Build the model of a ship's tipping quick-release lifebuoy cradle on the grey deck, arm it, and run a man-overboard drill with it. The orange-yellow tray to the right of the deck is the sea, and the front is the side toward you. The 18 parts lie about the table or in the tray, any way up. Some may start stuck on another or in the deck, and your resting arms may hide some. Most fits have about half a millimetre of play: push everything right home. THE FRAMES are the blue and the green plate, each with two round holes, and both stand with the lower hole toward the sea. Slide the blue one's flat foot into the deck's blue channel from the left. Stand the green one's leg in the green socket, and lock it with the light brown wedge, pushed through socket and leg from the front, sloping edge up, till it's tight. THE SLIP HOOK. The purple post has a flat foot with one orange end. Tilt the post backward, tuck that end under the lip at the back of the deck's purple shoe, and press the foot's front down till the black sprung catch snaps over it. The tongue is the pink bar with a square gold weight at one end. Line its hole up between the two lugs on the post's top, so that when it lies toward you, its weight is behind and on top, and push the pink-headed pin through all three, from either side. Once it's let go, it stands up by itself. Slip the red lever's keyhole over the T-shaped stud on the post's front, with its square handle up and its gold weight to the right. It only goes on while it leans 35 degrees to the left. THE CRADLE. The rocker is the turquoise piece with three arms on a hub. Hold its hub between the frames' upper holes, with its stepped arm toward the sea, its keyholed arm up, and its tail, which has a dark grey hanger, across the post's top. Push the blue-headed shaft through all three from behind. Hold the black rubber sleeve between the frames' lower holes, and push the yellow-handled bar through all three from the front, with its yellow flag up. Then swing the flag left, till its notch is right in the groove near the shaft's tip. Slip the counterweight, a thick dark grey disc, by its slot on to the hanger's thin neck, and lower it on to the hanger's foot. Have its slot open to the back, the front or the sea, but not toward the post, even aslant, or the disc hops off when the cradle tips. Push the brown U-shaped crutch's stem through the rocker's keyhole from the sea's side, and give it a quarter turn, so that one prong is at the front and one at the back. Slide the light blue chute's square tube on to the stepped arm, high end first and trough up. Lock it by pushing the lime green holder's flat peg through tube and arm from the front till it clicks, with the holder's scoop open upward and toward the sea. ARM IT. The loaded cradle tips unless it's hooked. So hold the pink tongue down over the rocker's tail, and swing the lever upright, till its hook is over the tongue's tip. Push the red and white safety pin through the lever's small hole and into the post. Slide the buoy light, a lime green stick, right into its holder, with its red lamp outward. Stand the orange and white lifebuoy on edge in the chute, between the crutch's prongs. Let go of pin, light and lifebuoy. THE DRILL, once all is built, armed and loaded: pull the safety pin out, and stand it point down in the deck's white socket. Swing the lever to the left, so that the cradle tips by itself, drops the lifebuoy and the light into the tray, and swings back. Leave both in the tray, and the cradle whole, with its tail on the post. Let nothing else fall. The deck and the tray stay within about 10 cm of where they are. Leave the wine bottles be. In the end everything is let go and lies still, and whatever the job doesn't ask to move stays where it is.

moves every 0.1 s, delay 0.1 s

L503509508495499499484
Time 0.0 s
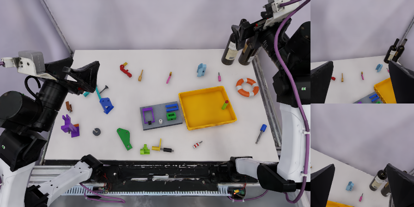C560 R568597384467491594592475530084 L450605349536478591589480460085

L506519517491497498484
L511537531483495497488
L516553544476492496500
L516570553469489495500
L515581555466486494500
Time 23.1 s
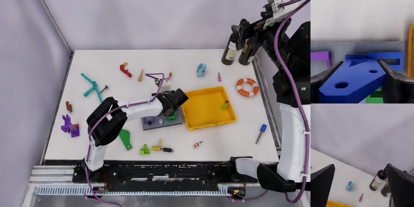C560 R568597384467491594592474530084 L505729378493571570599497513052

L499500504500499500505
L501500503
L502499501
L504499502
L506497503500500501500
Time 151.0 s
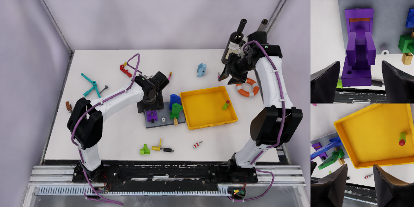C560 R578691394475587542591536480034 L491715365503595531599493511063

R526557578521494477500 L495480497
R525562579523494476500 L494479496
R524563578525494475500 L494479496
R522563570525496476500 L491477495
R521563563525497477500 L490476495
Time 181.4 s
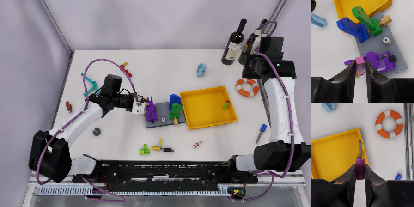C560 R594669388507571570599500490013 L492697367589546505479551417012

L511478515515505492490
L510478514515505492490
L510478515515505492490
L510479514515504493490
L508480513514503494490
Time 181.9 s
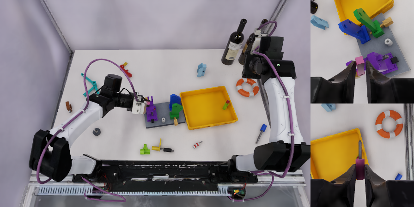C560 R594669388507571570599500490013 L492696368590544505479552417012

L509480512514503494490
L508481511513503494490
L508481511512503494490
L508481511512503495490
L507481511512502495490
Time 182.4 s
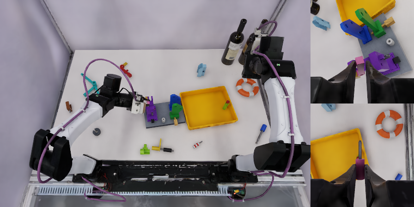C560 R594669388507571570599500490013 L492696369590543505479554418012

L507482511512502496490
L507482510511501496490
L507482510511501496490
L506483509509501496490
L505485507508501497490
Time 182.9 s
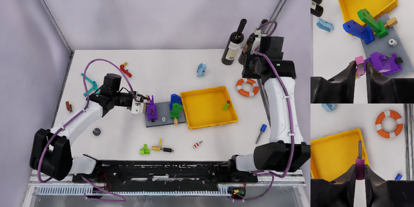C560 R594669388507571570599500490013 L493694370591541506479558422012

L504489505505501498490
L502493502
L500499498497499501490
L496508496492497503490
L495513495491496504490
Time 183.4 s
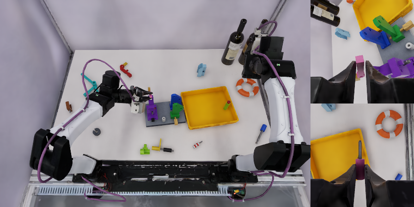C560 R594669388507571570599500490013 L496688372593535507480569431011

L494513496491496504490
L494512496492496504490
L495511497493496504490
L495509498495497503490
L497505499497498502490
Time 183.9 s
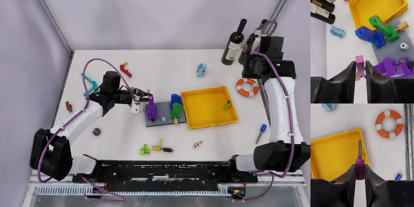C560 R594669388507571570599500490013 L495691371592538507480564426011

L498502500
hold
hold
hold
hold
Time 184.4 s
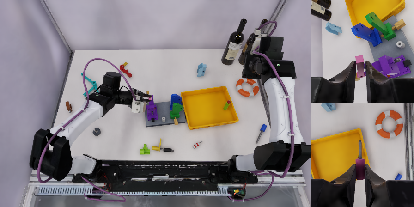C560 R594669388507571570599500490013 L494691371592539507480562424011

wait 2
L500500502
L500500503500500498490
L502500504501501494490
L504499506501502490490
L505501505501503489490
L503504503499503490490
L502505502499503493490
L502505500499503495490
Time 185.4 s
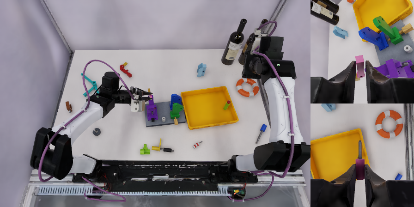C560 R594669388507571570599500490013 L496689373595530508485566427011

L501506499498502497490
L500509498497502498490
L499511497496502499490
L499511497496502500490
L499507498
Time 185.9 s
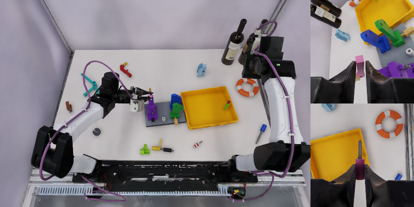C560 R594669388507571570599500490013 L496690373596528506485566426011

L500502499
hold
hold
hold
hold
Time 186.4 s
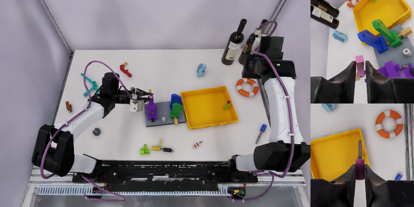C560 R594669388507571570599500490013 L496691373596528505485565426011

L500501500
L500502500
L500505500
L499507500
L499508500
L500506500
L500502501
hold
L500499502
